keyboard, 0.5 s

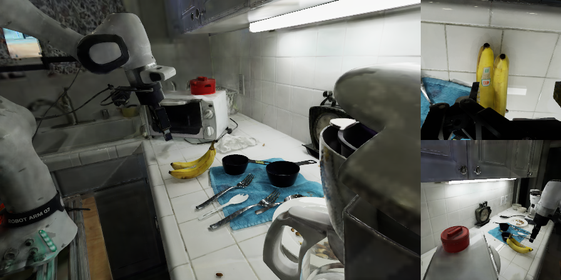R -159 239 665, 17 98 6, -42 1 91, 83. Camera 388, -3 37 93, 100 8 0

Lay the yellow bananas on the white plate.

> d21 f1 i3 q1 l3
